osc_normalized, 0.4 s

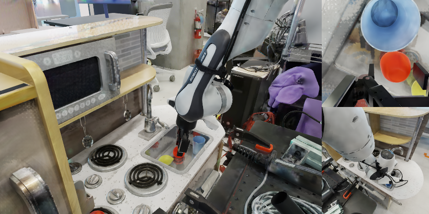R 580 -186 -37, 12 8 -99, -59 81 -1, 61. Camera 223 405 524, 53 -70 -48, -80 -61 0

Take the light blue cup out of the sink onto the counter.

[-0.101, -0.131, 0.082, 0.001, -0.011, 0.093, -0.50]
